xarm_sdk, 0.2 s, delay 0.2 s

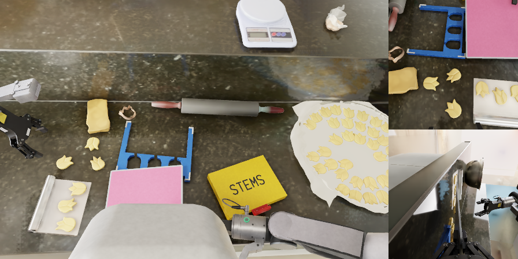R 247 -30 69, 20 96 -22, 1 22 98, 3. L 455 319 115, 0 -50 -87, -100 0 0, 70. Camera -7 11 846, 56 -11 -82, -6 -99 9
right.set_servo_cartesian([246.7, -30.0, 68.5, 102.4, 2.1, 168.6])
right.set_gripper_position(38)
left.set_servo_cartesian([455.4, 319.3, 115.3, -179.8, -30.0, -89.9])
left.set_gripper_position(850)

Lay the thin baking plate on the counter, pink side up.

right.set_servo_cartesian([238.3, -28.1, 55.5, 103.1, 1.8, 168.5])
right.set_gripper_position(0)
